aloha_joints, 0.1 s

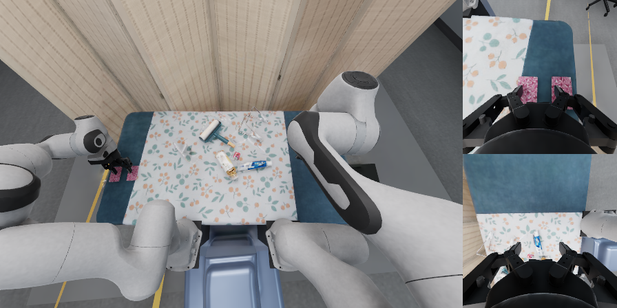R joints -1 -40 0 -153 0 113 46, 335 -254 304, 1 1 -100, -100 4 -1, 85. L joints 86 36 -46 -119 45 111 142, 311 612 42, -47 -3 -88, -7 100 0, 72. Camera 69 6 868, 38 1 -92, 0 -100 -1
[1.501, 0.636, -0.795, -2.078, 0.792, 1.942, 2.476, 0.85, -0.016, -0.697, -0.002, -2.667, 0.007, 1.975, 0.805, 1.00]

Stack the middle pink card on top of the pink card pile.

[1.499, 0.626, -0.808, -2.118, 0.788, 1.961, 2.444, 0.85, -0.016, -0.697, -0.002, -2.667, 0.007, 1.975, 0.805, 1.00]
